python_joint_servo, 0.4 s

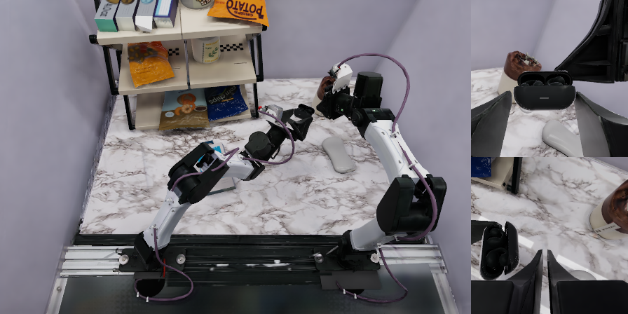R joints 1 87 74 -18 -25 -15, 441 -237 227, 77 43 -48, 49 -87 0, 4. L joints -51 130 78 73 -9 -20, 410 -168 212, 71 -61 35, -71 -61 37, 69. Camera -184 54 959, 50 -1 -86, -1 -100 1
right.servo_j([0.009, 1.525, 1.291, -0.322, -0.430, -0.266])
right.gripper.move(0.004)
left.servo_j([-0.887, 2.266, 1.355, 1.283, -0.161, -0.349])
left.gripper.move(0.069)

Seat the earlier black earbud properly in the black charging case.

right.gripper.move(0.005)
left.servo_j([-0.906, 2.256, 1.350, 1.255, -0.211, -0.451])
left.gripper.move(0.028)
